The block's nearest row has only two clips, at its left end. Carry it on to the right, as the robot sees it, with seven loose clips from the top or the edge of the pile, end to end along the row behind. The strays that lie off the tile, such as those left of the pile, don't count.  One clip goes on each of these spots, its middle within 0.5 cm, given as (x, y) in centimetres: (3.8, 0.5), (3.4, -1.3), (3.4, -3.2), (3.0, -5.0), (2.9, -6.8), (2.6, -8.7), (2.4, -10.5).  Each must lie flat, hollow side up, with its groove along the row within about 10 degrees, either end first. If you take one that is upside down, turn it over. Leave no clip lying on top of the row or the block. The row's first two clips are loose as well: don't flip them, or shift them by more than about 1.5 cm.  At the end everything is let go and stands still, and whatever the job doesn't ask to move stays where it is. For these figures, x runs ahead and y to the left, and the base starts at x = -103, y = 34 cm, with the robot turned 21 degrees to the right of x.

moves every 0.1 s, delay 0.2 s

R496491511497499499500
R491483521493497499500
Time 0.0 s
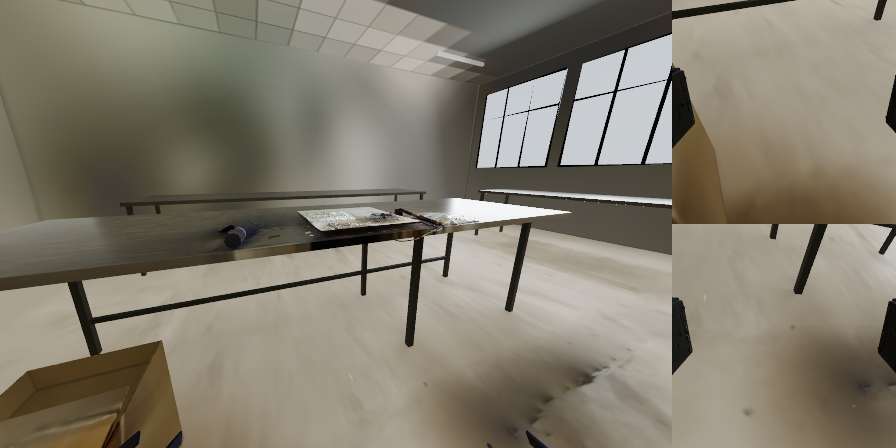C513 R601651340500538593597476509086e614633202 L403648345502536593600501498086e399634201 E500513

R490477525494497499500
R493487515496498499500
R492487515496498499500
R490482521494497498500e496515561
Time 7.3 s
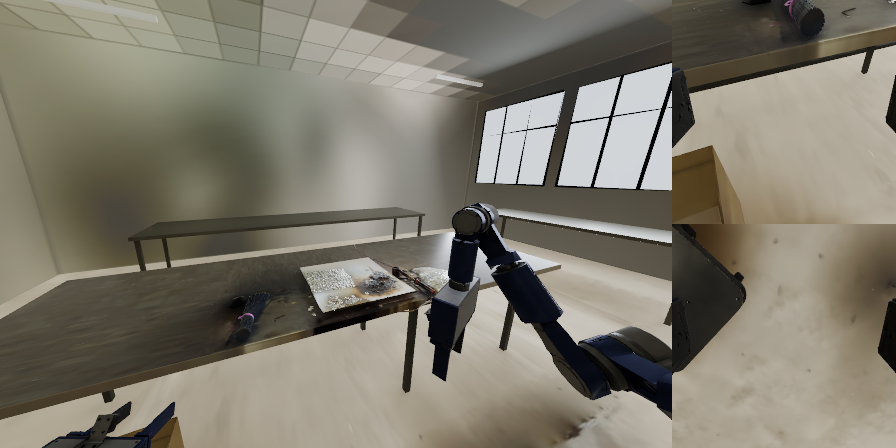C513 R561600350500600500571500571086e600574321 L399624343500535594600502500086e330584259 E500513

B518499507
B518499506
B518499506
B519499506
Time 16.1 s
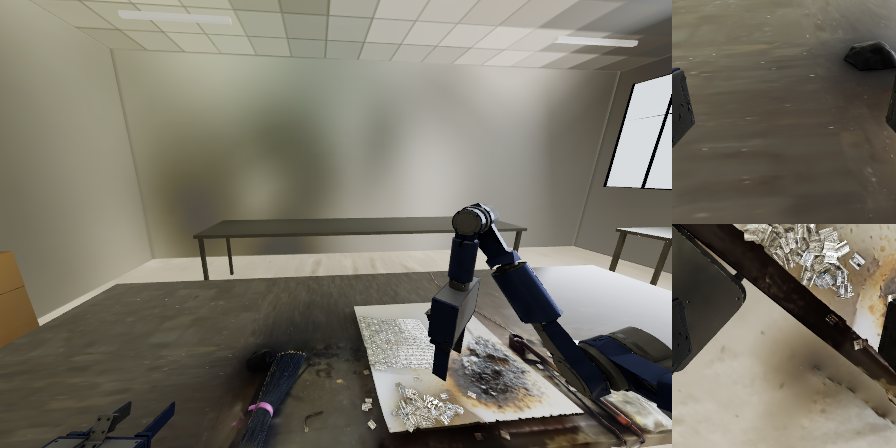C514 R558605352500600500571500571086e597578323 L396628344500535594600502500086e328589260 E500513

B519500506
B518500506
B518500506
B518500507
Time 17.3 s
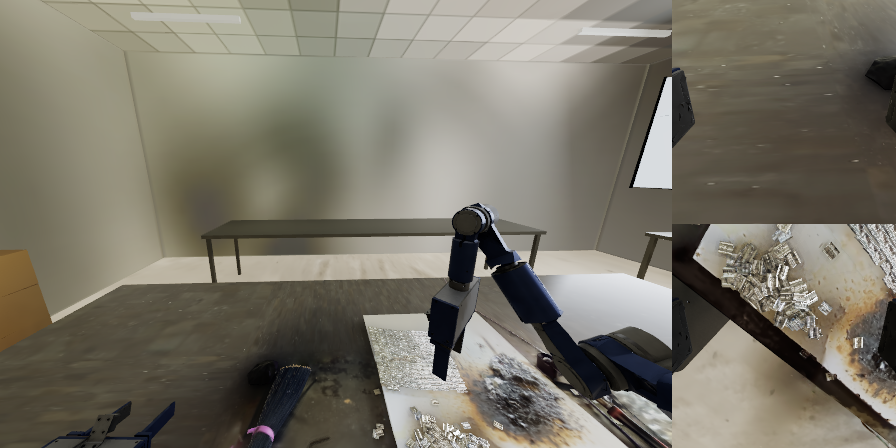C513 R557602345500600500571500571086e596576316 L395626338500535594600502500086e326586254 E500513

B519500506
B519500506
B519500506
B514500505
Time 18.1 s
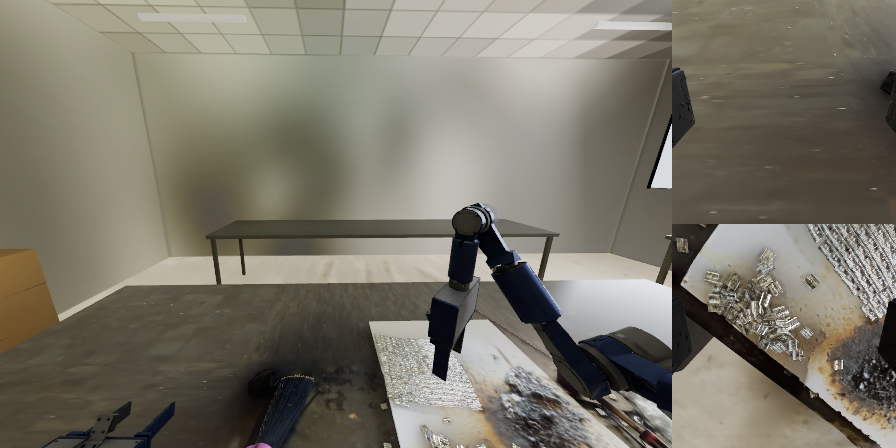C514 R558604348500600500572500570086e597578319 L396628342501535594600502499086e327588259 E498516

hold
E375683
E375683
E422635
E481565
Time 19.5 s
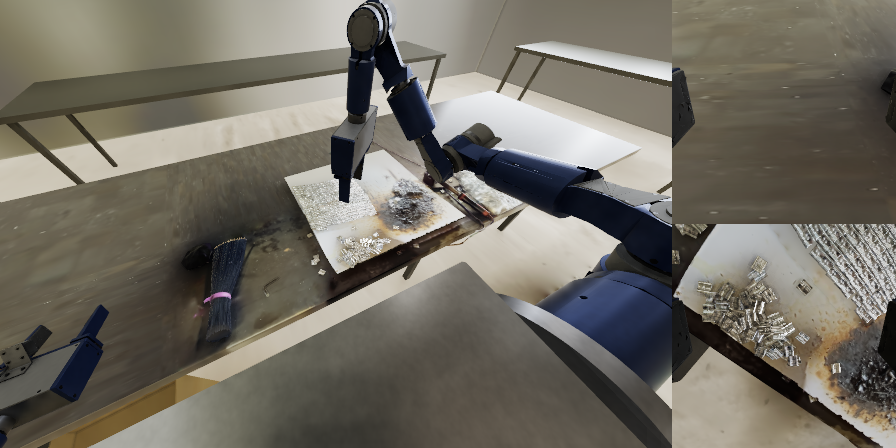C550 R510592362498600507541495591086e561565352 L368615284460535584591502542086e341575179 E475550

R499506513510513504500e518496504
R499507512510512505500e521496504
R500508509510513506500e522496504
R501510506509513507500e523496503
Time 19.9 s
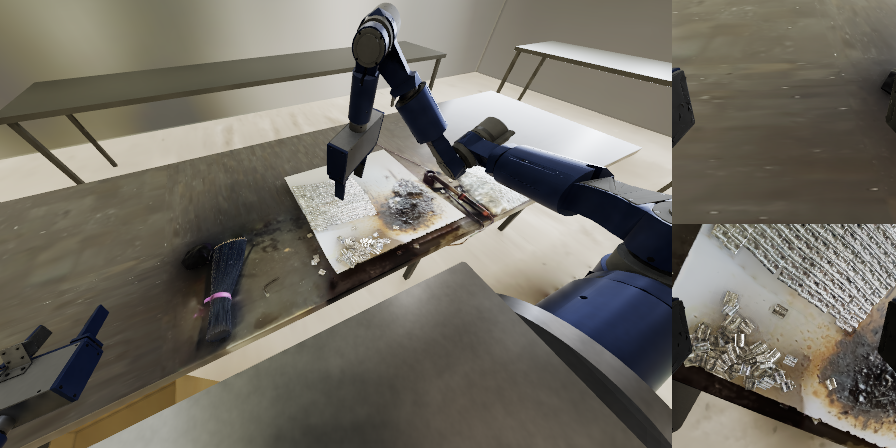C550 R509595367495598520557486581086e568564353 L368615284460535584591502542086e341575179 E475550

R502512503507512507500e525495503
R503514499506511508500e525495502
R504515496504510508500e524495501
R505516492502510507500e523494500
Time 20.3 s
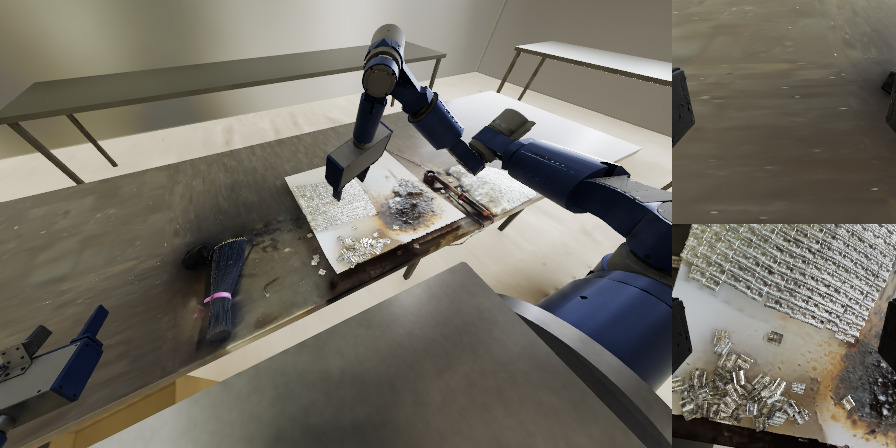C550 R510600369488593535575485565086e579562355 L368615284460535584591502542086e341575179 E475550

R506517489501509507500e521494500
R507517487500508507500e521495499
R508516487498508506500e518496499
R508514487497506504500e515496499
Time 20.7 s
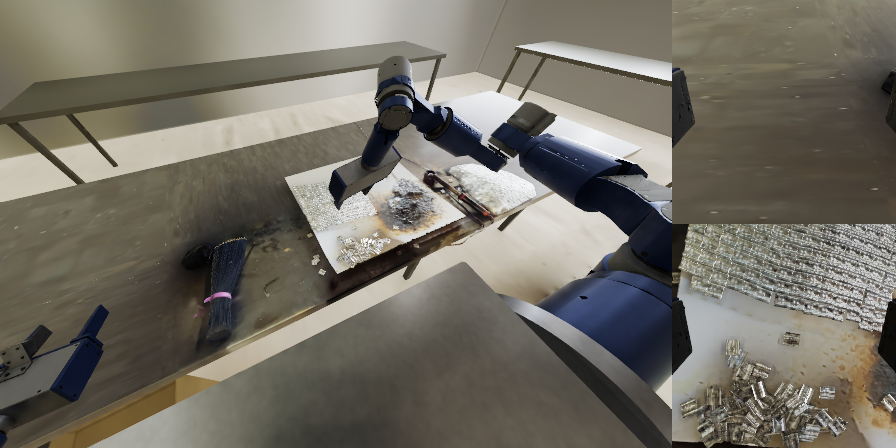C550 R512608364483591539585493553086e588560355 L368615284460535584591502542086e341575179 E475550

R507512488498505503500e512496499
R505509491499504503500e509497499
R503505495e506498499
R501501498e502499500
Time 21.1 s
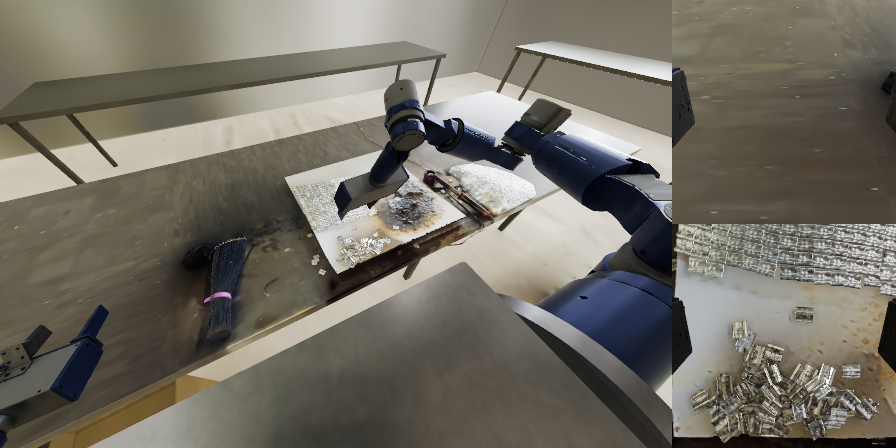C550 R515613360481591537589500546086e593559354 L368615284460535584591502542086e341575179 E475550

hold
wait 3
R494510496493499497500
R487519493486498494500
R484521493486497493500
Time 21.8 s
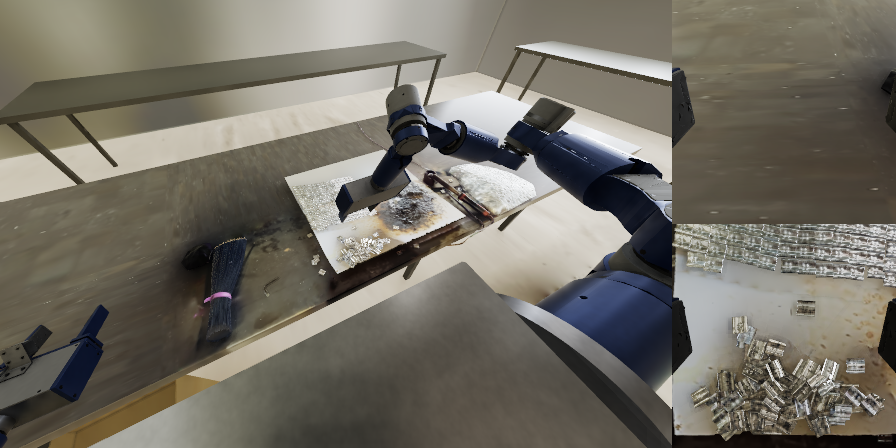C550 R514615358482593533589500546086e592559354 L368615284460535584591502542086e341575179 E475550

R485521493487496493500
R492512495492498496500
R494509496492498496500
R492512496489497494500
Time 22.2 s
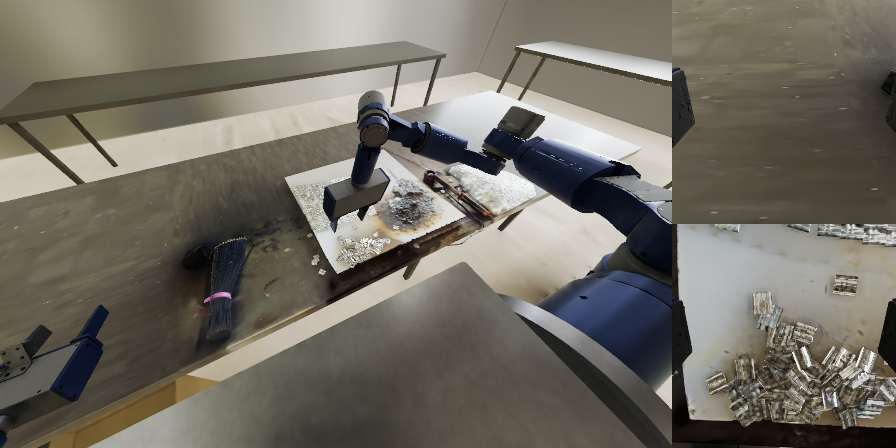C550 R508623356490598516587501550086e583563354 L368615284460535584591502542086e341575179 E475550

R494508497493499496500
R496508497493498496500
R497509497490497494500
R497507497492498495500
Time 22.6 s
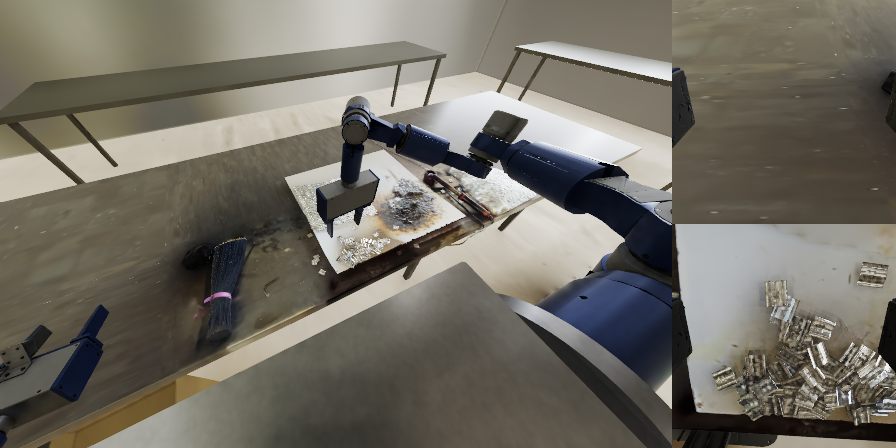C550 R507628355497600503585501553086e577565354 L368615284460535584591502542086e341575179 E475550

R498506498493498496500
R499505499493498495500
R499504499493498495500
R499503498495498497500
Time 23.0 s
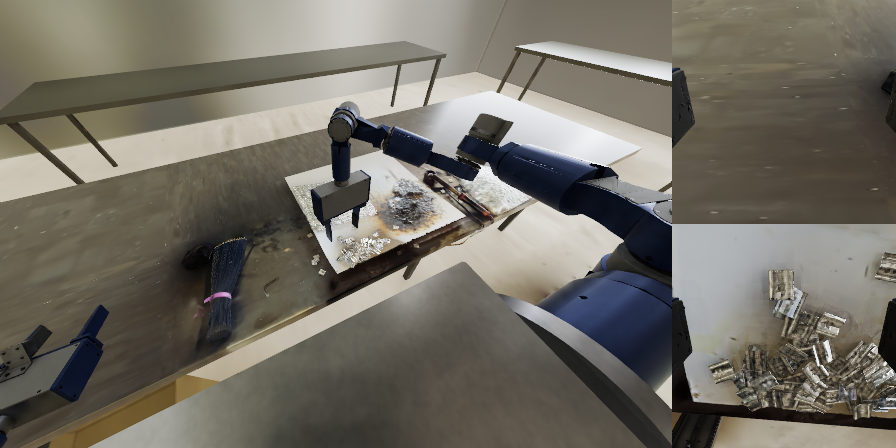C550 R506630354505600492583500555086e572565353 L368615284460535584591502542086e341575179 E475550

R500504499
R500504500
R500504500499500499500
R500503500
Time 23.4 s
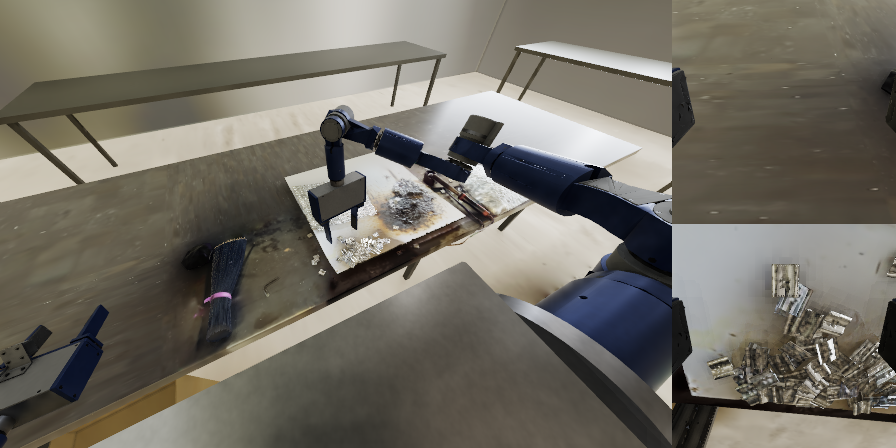C550 R506632354508599486582501557086e567566352 L368615284460535584591502542086e341575179 E475550

hold
hold
hold
hold
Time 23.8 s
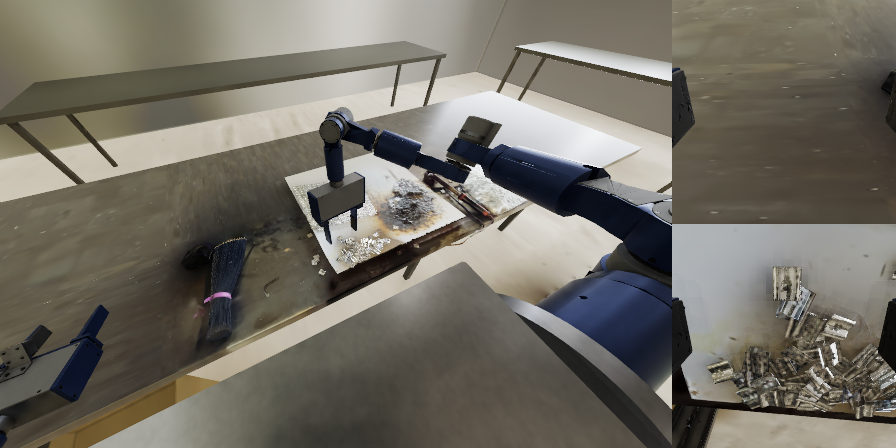C550 R505633354509599485582501557086e567566352 L368615284460535584591502542086e341575179 E475550

R500501500499500499495
R499503501497500498495
R499504501496500498489
R500504500496500498489
R500504500497500497489
R500504501497500497489
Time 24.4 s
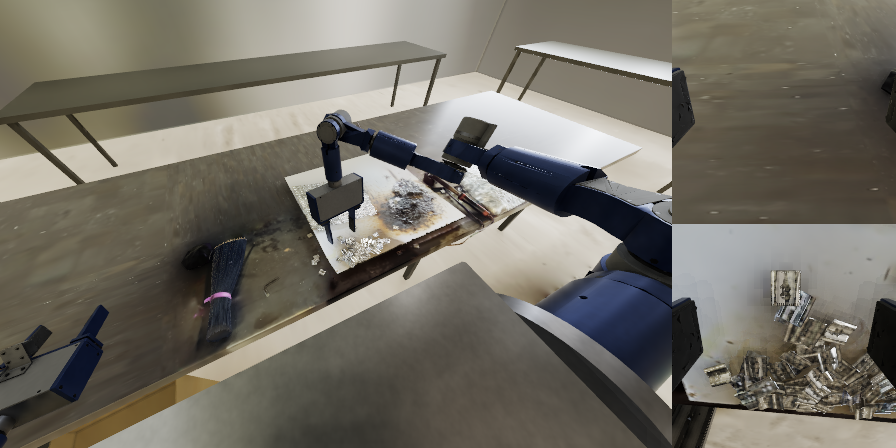C550 R505635354512598481582501557075e564566351 L368615284460535584591502542086e341575179 E475550

R500504500496500497489
R500504500495500497489
R499502500496500498489
R499502499497500498489
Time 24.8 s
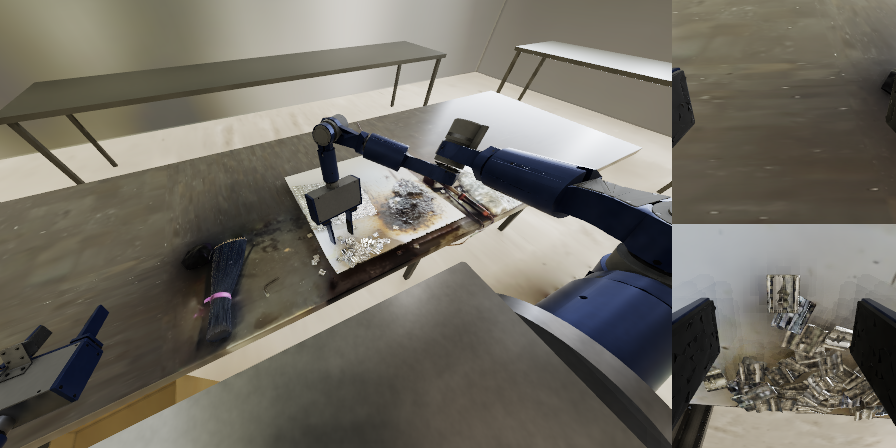C550 R506637354516596476582501557058e560567350 L368615284460535584591502542086e341575179 E475550

R500503499497500498489
R500503500499500499489
R500502500500500500489
R500502500500500500489
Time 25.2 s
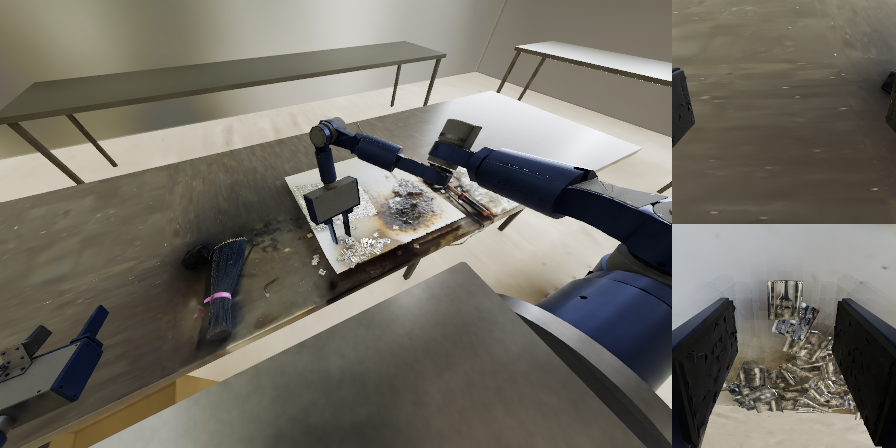C550 R506638354519594472582501557039e556566349 L368615284460535584591502542086e341575179 E475550

R500502500499500499490
R501502499499500499495
R500501499
R500501500
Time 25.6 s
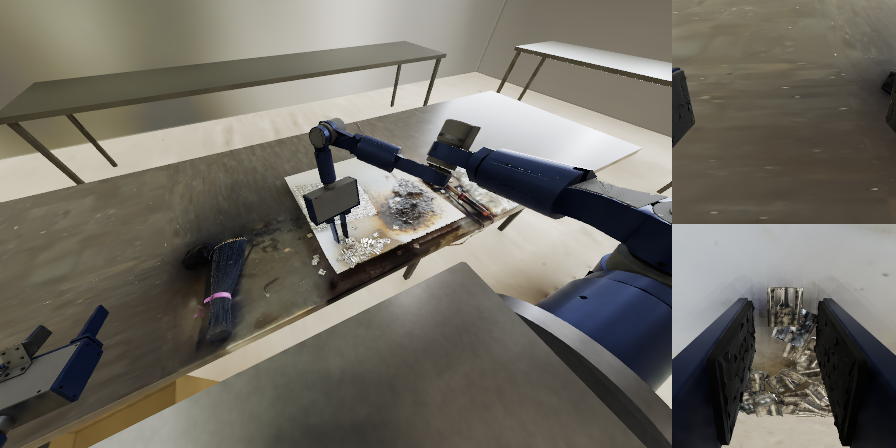C550 R505639355519594472582501557026e555566349 L368615284460535584591502542086e341575179 E475550

R500501500
R500502500
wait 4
R500499500
R500498500
hold
hold
R500501500
R500501500500500500495
R500499500500500500495
R500500500500500500489
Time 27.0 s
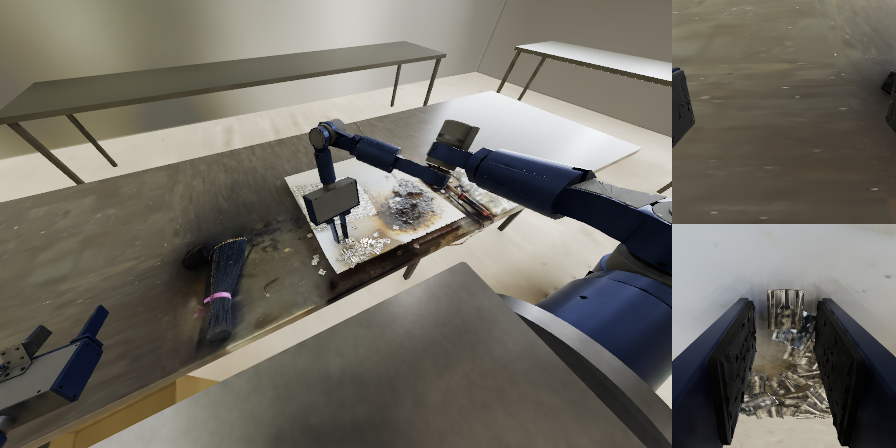C550 R506639355519594472582500557023e555567349 L368615284460535584591502542086e341575179 E475550

R500500500500500500489
R500499500500500500492
R500500499500500500493
R500500500500500500494
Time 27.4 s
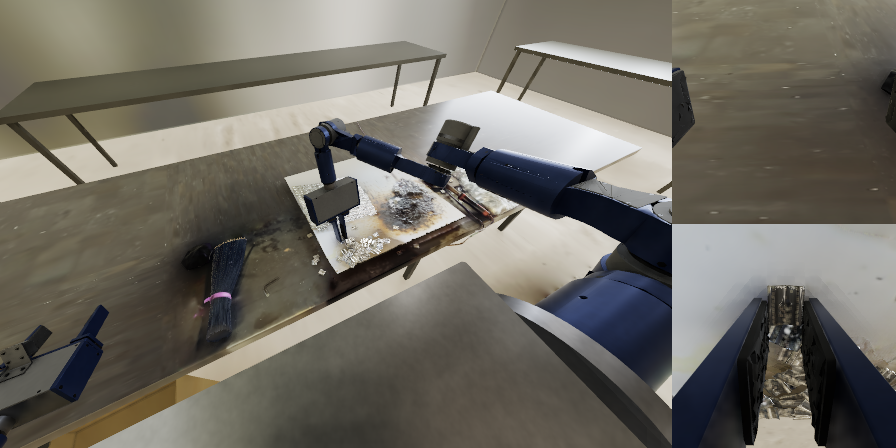C550 R506639355519594472582500557012e555567349 L368615284460535584591502542086e341575179 E475550

R500500500500500500495
R501500500500500500495
R500499500500500500505
hold
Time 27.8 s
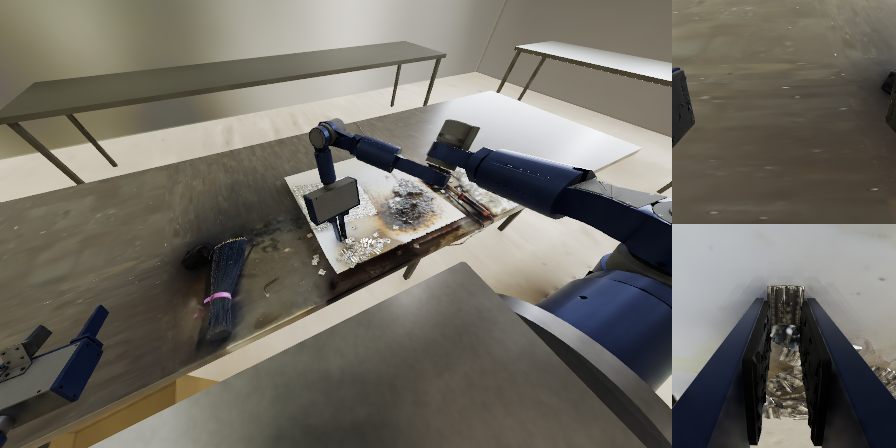C550 R505639355519594472582500557012e555567349 L368615284460535584591502542086e341575179 E475550

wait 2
R501496500
R501492500
R500490501501494501500
R500491502503487502500
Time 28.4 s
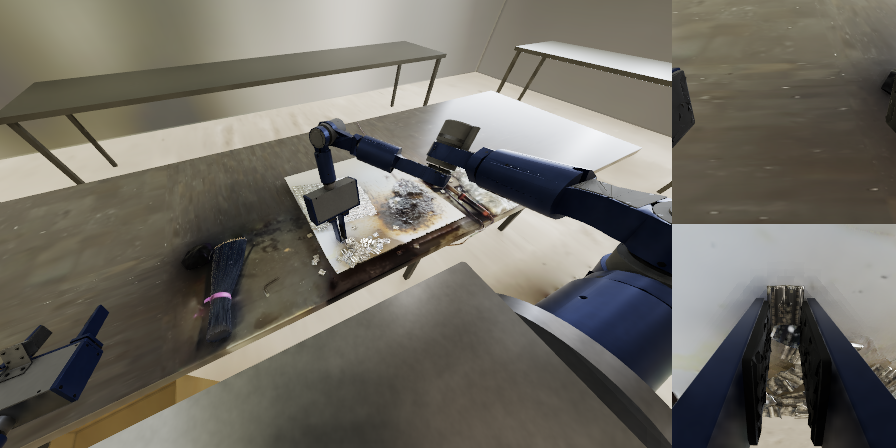C550 R506639354519594472582501558012e555566349 L368615284460535584591502542086e341575179 E475550

R500491503503484503500
R500491505503484503500
R500493508504484503500
R500495510503484503500
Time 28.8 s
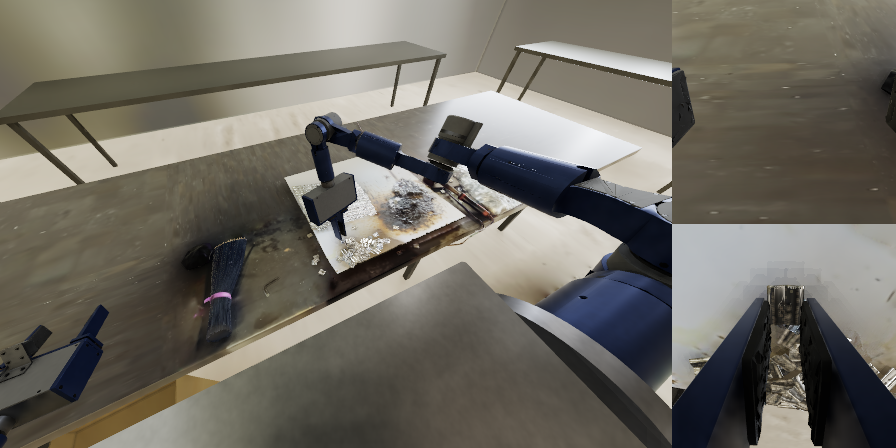C550 R505635355520596478569502572012e556564349 L368615284460535584591502542086e341575179 E475550

R500497511503484504500
R500498510503483504500
R500499510502483504500
R499500509502484504500
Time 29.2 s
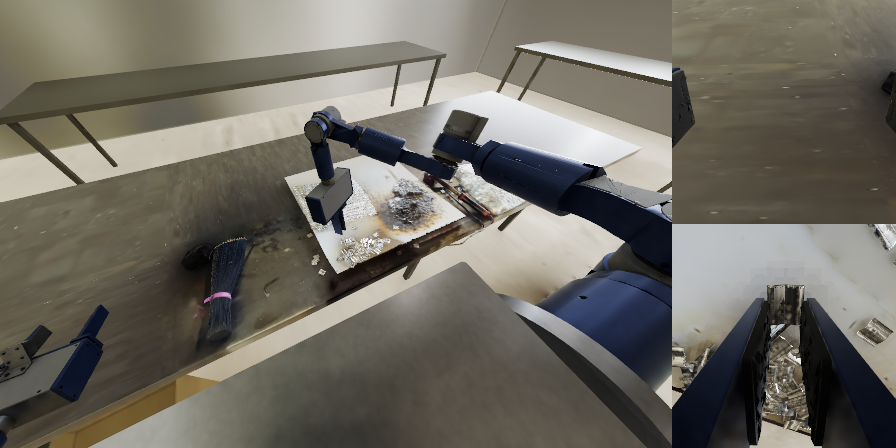C550 R505634359519598489545501589012e558562350 L368615284460535584591502542086e341575179 E475550

R500500508502484504500
R499500508501484504500
R499501508501484504500
R499501506501484505500
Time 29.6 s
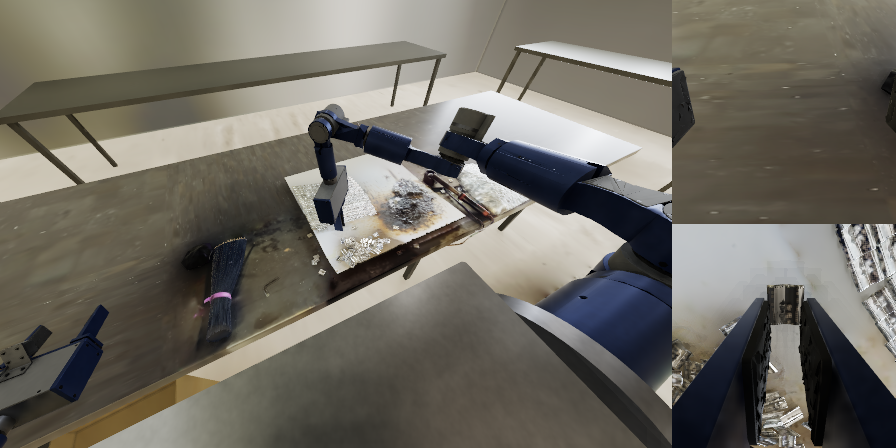C550 R504634363514599496521501598012e562562351 L368615284460535584591502542086e341575179 E475550

R499501505500484505500
R498502505500484504500
R498502504500484504500
R498502503500484505500
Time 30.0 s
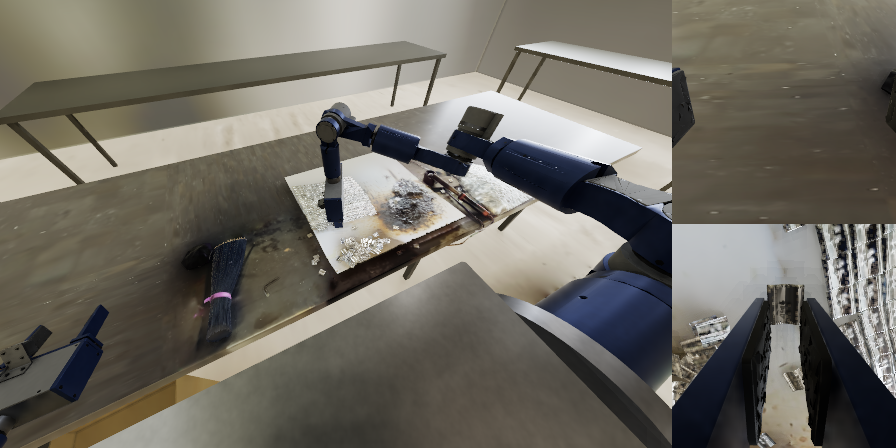C550 R503634366507600500495501600012e567562353 L368615284460535584591502542086e341575179 E475550

R498502503500484505500
R499503502499484504500
R498503501499491502500
R498503501500497501500
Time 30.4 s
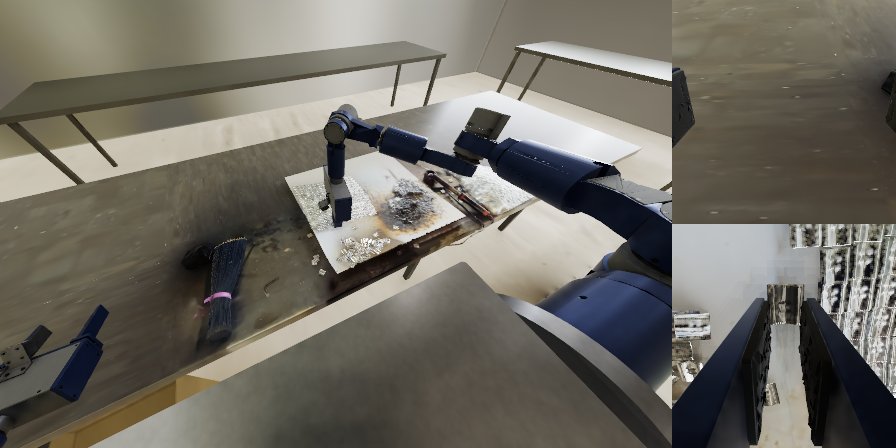C550 R502636367500600500470500595012e570563353 L368615284460535584591502542086e341575179 E475550

R498503501
R498503501
R498502501
R499502501
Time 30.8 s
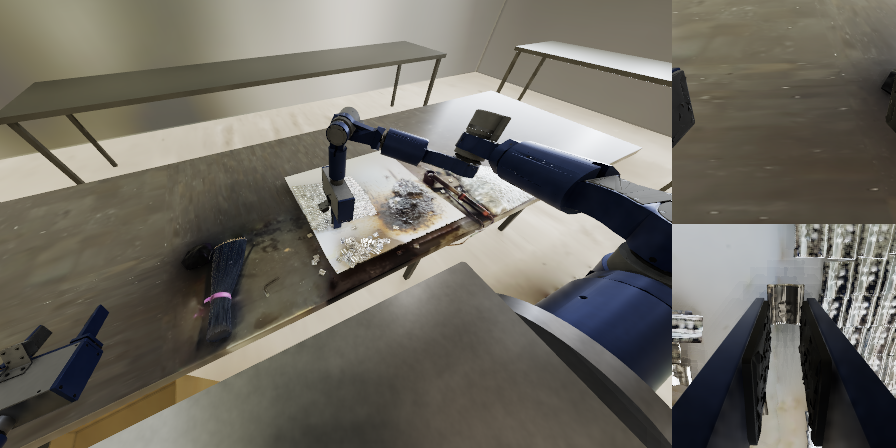C550 R501637367499600500467500594012e571564353 L368615284460535584591502542086e341575179 E475550

hold
hold
hold
hold
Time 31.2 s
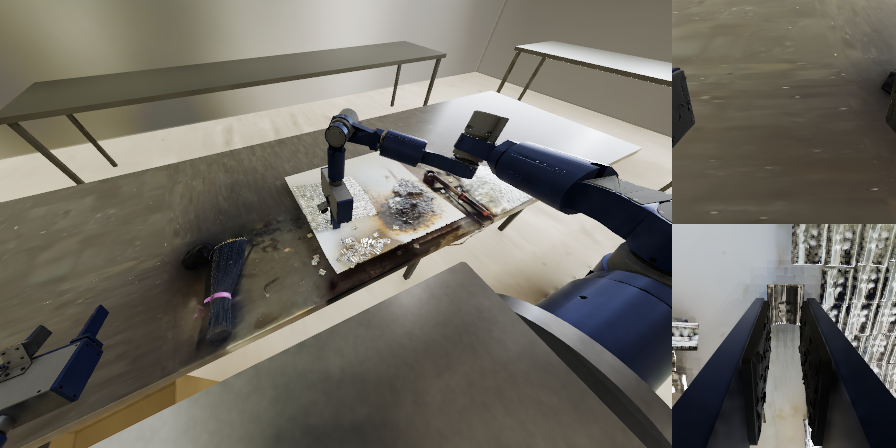C550 R500638367499600500467500594012e570564353 L368615284460535584591502542086e341575179 E475550

R499501501
R497502501
R498502501
R498502501
R498502501
R498502500
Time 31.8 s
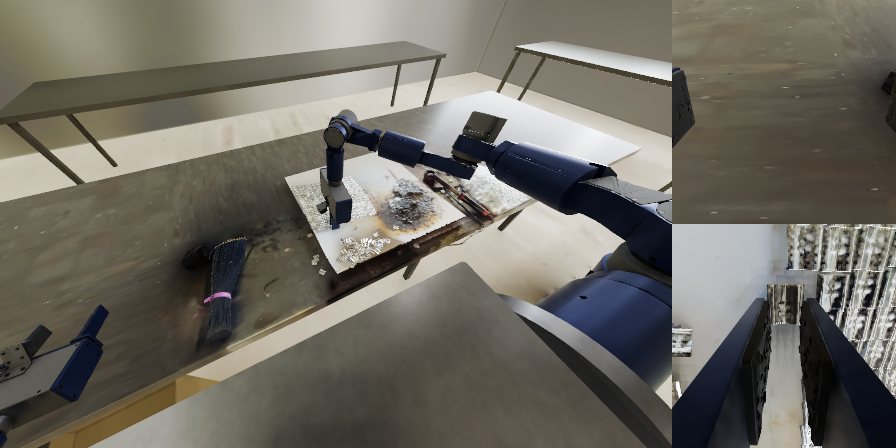C550 R499639368499600500467500594012e569564353 L368615284460535584591502542086e341575179 E475550

R498502500
hold
R500500501
hold
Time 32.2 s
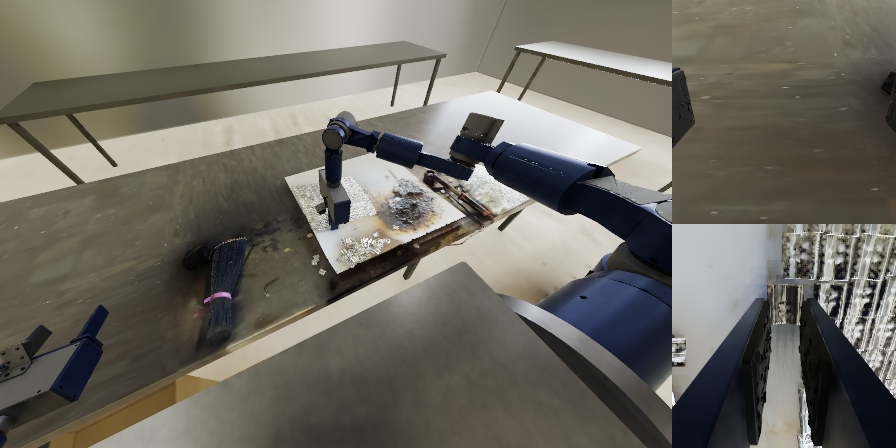C550 R498639367499600500467500594012e568565353 L368615284460535584591502542086e341575179 E475550

hold
hold
hold
R500500500500500500514
R500500500500500500507
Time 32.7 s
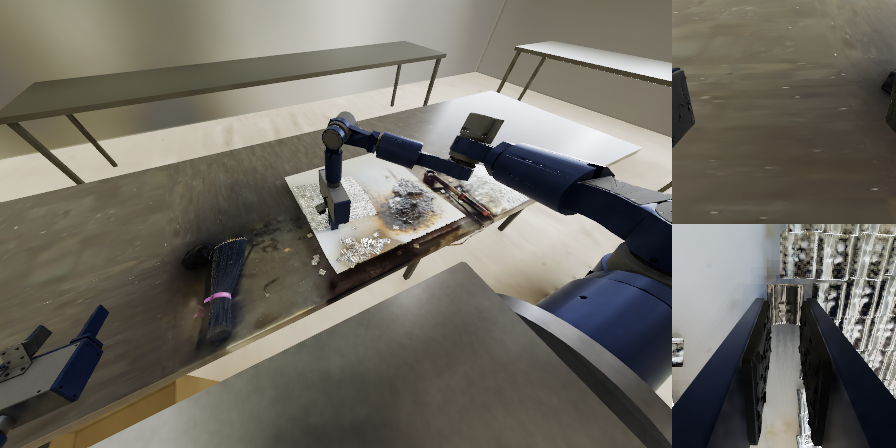C550 R498640368499600500467500594012e568565353 L368615284460535584591502542086e341575179 E475550

hold
hold
hold
hold
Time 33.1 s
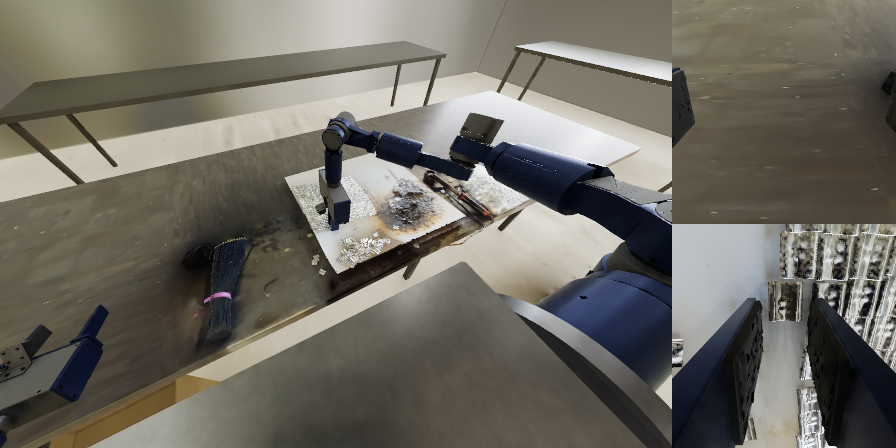C550 R498640368499600500467500594019e568565353 L368615284460535584591502542086e341575179 E475550

hold
R500496500
R500491500
R502487499499504500540
R504484500500507500540
R516486500500508500540
R528488501500508500527
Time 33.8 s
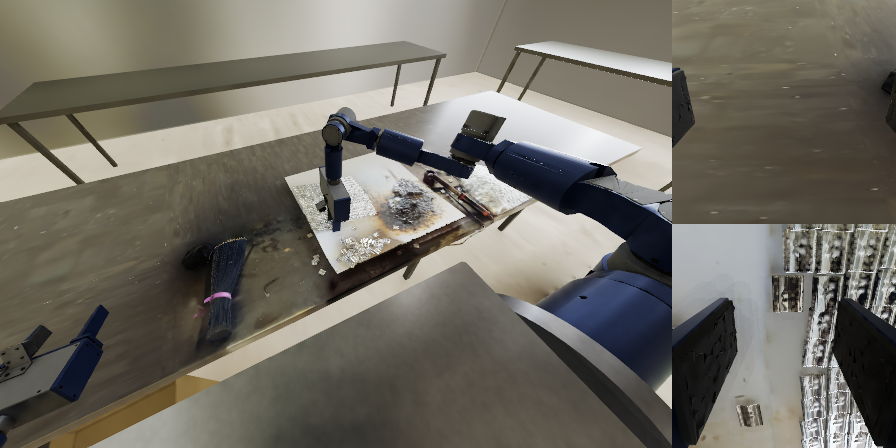C550 R499636368500600499470501595051e569563353 L368615284460535584591502542086e341575179 E475550

R533492501500507500508
R535496501500506500500
R533497501500506500500
R533498501500506500500
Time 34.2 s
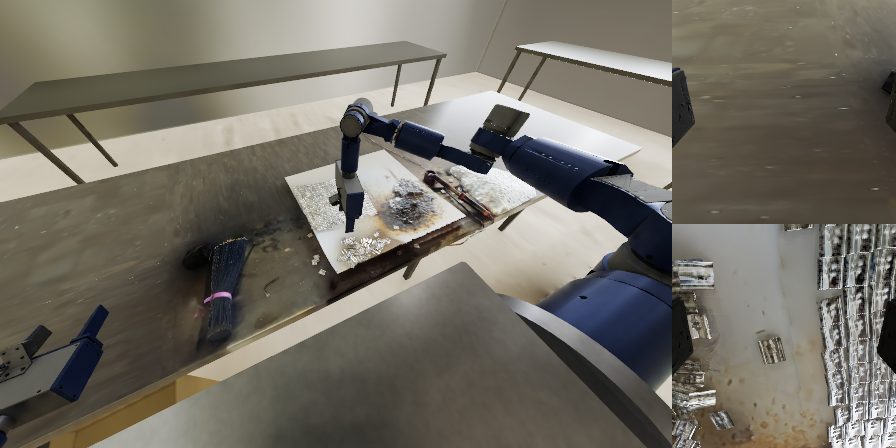C550 R513632368499600500482500598085e582562354 L368615284460535584591502542086e341575179 E475550

R534499501500506500500
R532499500500506500500
R532500500500506500500
R534500501500507500500
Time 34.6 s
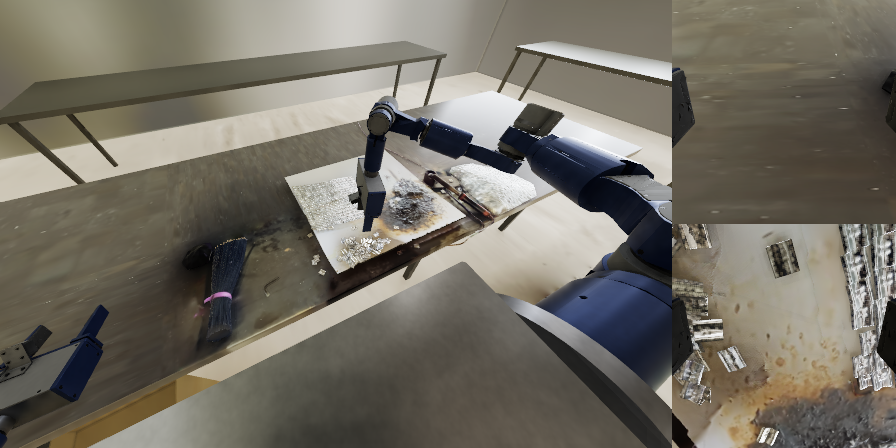C550 R527631368499600500491500600085e596561354 L368615284460535584591502542086e341575179 E475550

R524500501500505499500
R521500500500505499500
R524500499500507500500
R516500500500505500500
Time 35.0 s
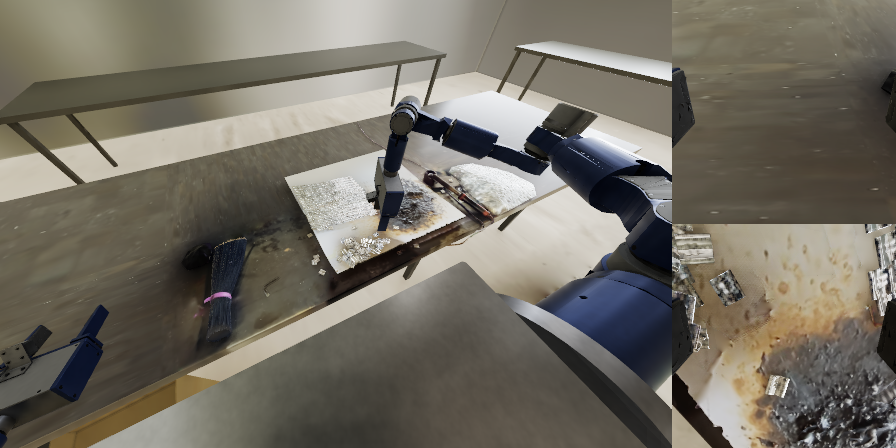C550 R537631368499600500499500600085e606560351 L368615284460535584591502542086e341575179 E475550

R513500500500505500500
R516501500500507500500
R512500501500505500500
R509500500500505500500
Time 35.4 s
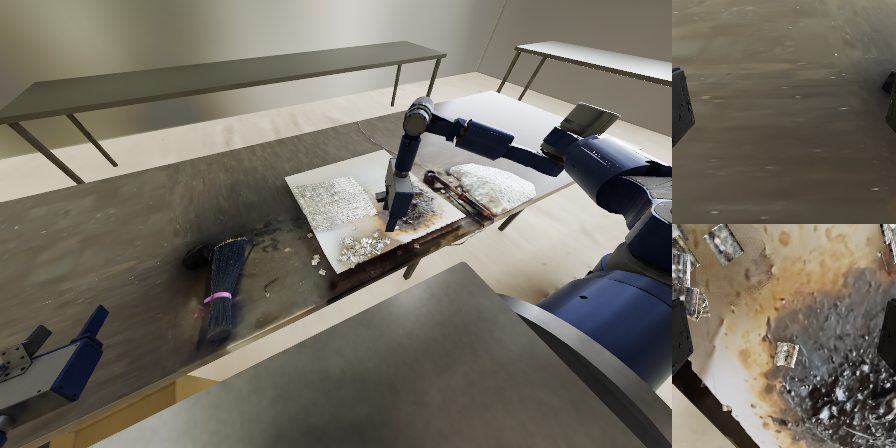C550 R544631368500600500507500600085e612559350 L368615284460535584591502542086e341575179 E475550

R510501500500506500500
R509501500500505500500
R506502499500505500500
R505502500500505500500
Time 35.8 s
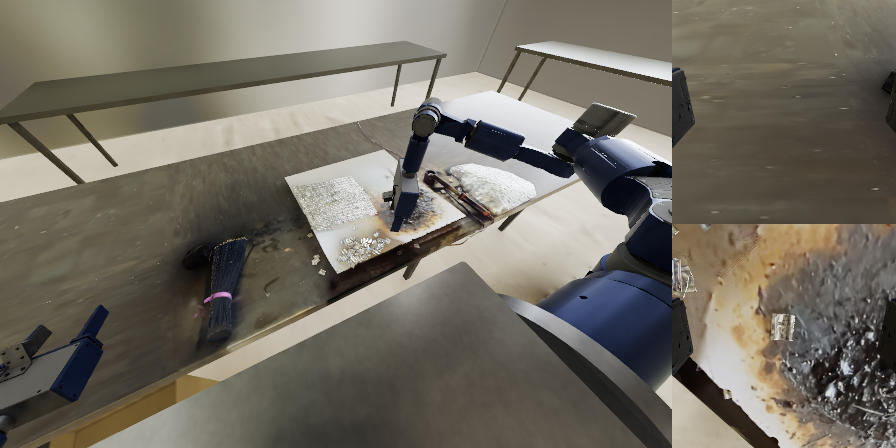C550 R549632369500600500516500599085e617559348 L368615284460535584591502542086e341575179 E475550

R505501500500504500500
R504501500500503500500
R502502500
R501504500
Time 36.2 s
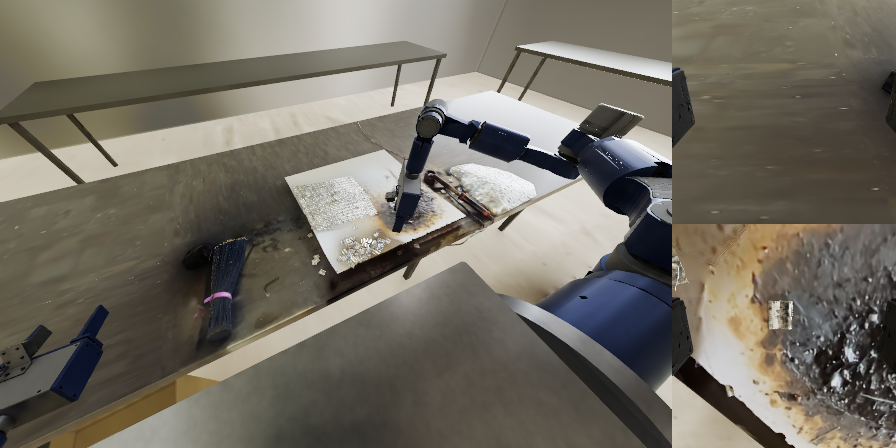C550 R551633369500600500522500598085e618559347 L368615284460535584591502542086e341575179 E475550

R501505500
R500503500
hold
hold
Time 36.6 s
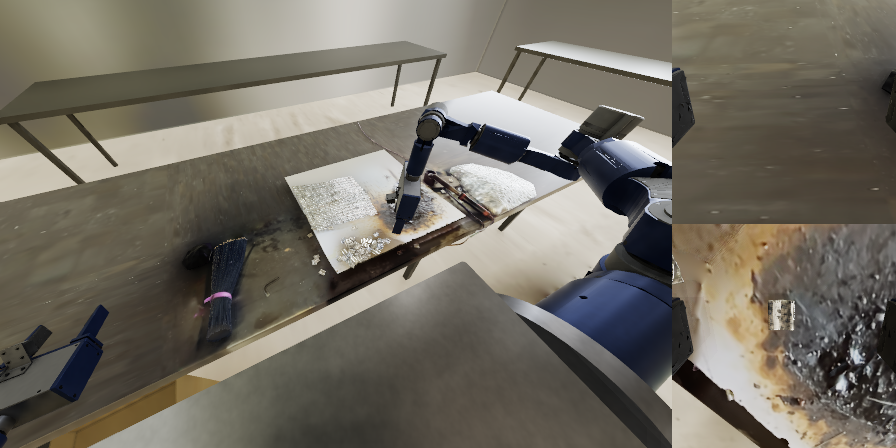C550 R551634369499600500522500597085e619559347 L368615284460535584591502542086e341575179 E475550

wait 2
R500501499500500500495
R501503499500500500495
R501504499500500500489
R501504499500500500489
R501504499500500500489
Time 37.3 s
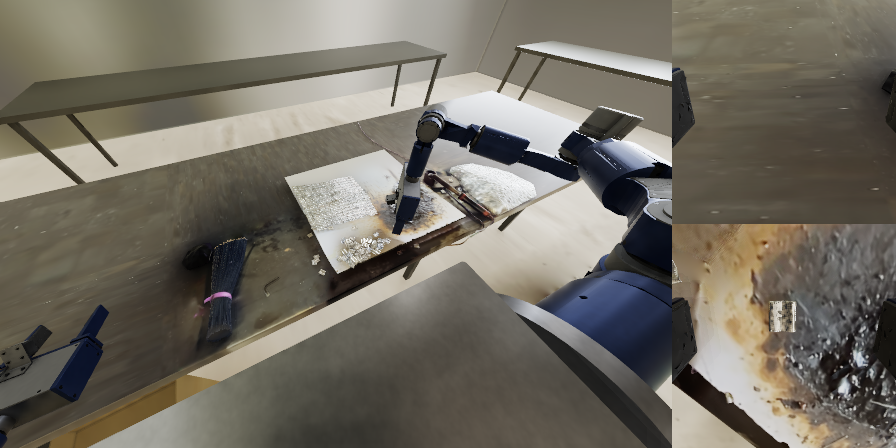C550 R551635368499600500522500597078e619559346 L368615284460535584591502542086e341575179 E475550

R501504499500500500489
R500504499500500500489
R500504499500500500489
R500502500500500500489
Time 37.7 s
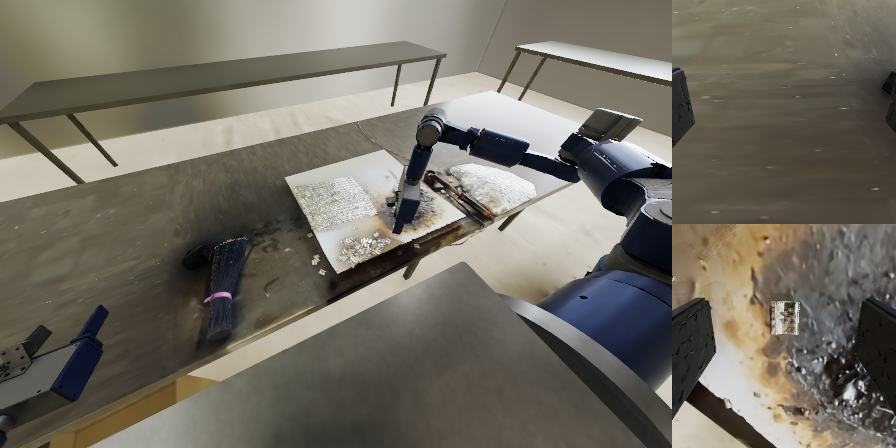C550 R552638368499600500522500598059e620560346 L368615284460535584591502542086e341575179 E475550

R500502500500500500489
R500503500500500500489
R500503500499500500489
R500503500500500500489
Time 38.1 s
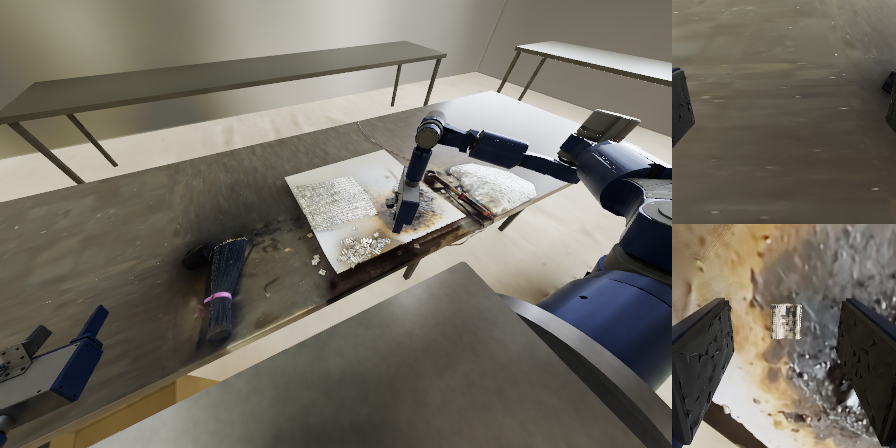C550 R552639368499600500522500598044e620561346 L368615284460535584591502542086e341575179 E475550

R500502500500500500489
R500501500500500500491
R500501500500500500495
R500501499
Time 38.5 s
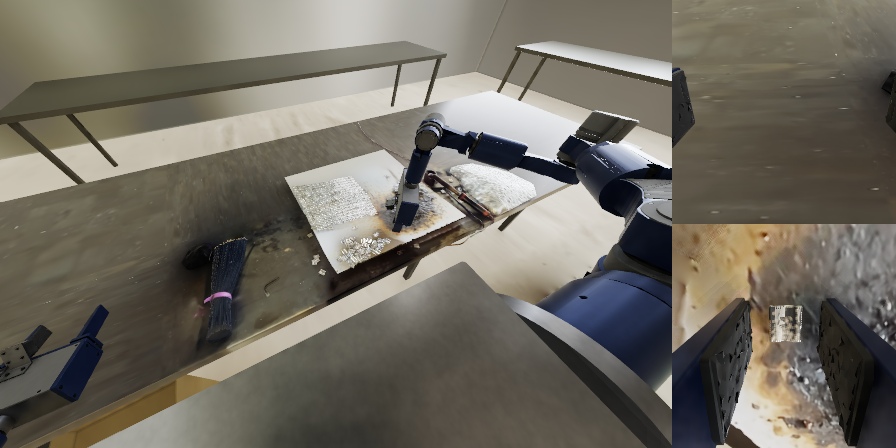C550 R552640368499600500522500597026e620561346 L368615284460535584591502542086e341575179 E475550

R500502500
hold
R500501500
R500501499
